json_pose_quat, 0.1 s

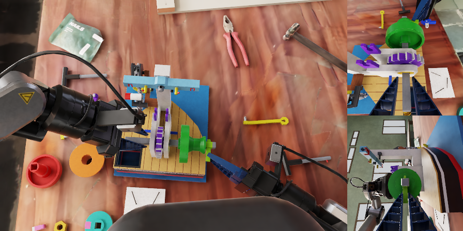R 273 -107 135, 63 78 -2, -1 -2 -100, 9. L 328 54 143, -11 -70 -70, -99 15 0, 26. Camera 134 -7 775, 37 -3 -93, -7 -100 0
{"right": {"position": [0.273, -0.107, 0.135], "rotation": [0.659, -0.675, 0.235, -0.235], "gripper": 0.009}, "left": {"position": [0.328, 0.054, 0.143], "rotation": [0.293, 0.601, -0.701, 0.249], "gripper": 0.026}}

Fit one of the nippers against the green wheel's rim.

{"right": {"gripper": 0.000}, "left": {"position": [0.331, 0.071, 0.160], "rotation": [0.293, 0.601, -0.701, 0.248]}}
